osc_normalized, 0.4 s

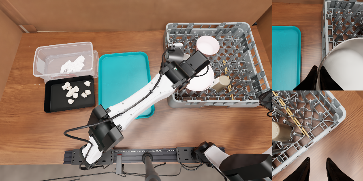R 209 -489 218, 35 -29 -89, -64 -77 0, 21. L 380 -116 225, 69 -5 -73, -2 -100 5, 7. Camera 69 36 792, 33 0 -95, -2 -100 -1

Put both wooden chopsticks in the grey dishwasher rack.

[0.000, 0.000, 0.000, 0.000, 0.000, 0.000, 0.52, 0.061, -0.275, -0.008, -0.146, 0.014, -0.149, 1.00]
